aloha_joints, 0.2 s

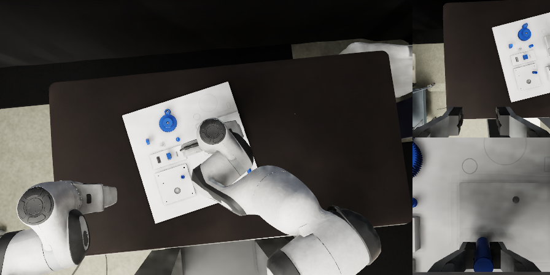R joints 13 33 12 -122 -13 152 67, 506 -8 44, -2 -1 -100, 23 -97 0, 15. L joints 1 -24 13 -151 8 128 55, 381 350 292, 1 2 -100, -3 -100 -2, 37. Camera 402 23 1285, 10 -1 -99, -10 -99 0
[0.025, -0.427, 0.226, -2.636, 0.134, 2.225, 0.967, 0.47, 0.227, 0.574, 0.202, -2.131, -0.231, 2.658, 1.161, 0.20]

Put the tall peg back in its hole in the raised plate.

[0.025, -0.427, 0.226, -2.636, 0.134, 2.225, 0.967, 0.47, 0.232, 0.570, 0.192, -2.161, -0.240, 2.722, 1.179, 0.12]
